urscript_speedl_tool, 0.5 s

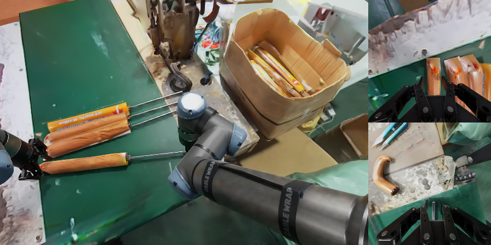R 22 725 295, 1 100 0, 12 0 -99, 34. L -490 702 224, 8 100 1, -13 0 99, 56. Camera 1080, 0 86 50, 100 0 0

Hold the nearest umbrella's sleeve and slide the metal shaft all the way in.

speedl(in_tool([-0.001, -0.001, -0.001, 0.00, 0.00, 0.00]), a=5) # right
rq_move(158) # right
speedl(in_tool([0.003, 0.000, 0.035, 0.00, 0.00, 0.00]), a=5) # left
rq_move(93) # left
